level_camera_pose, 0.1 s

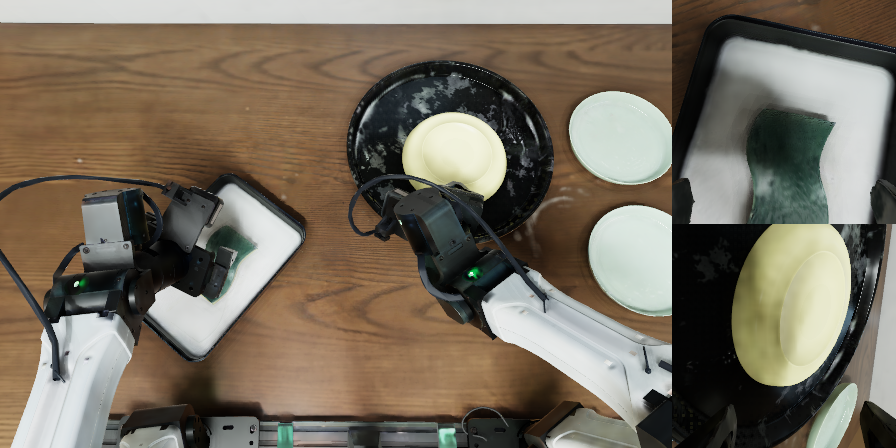R 171 689 272, 24 62 75, 13 -79 60, 59. L -191 671 205, 25 83 49, 90 -1 -44, 84. Camera 789, 0 94 33, 100 1 0
R543672318524562575513421560059 L452668301525583549590499456084

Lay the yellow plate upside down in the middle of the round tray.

R541668319522560577515420558059
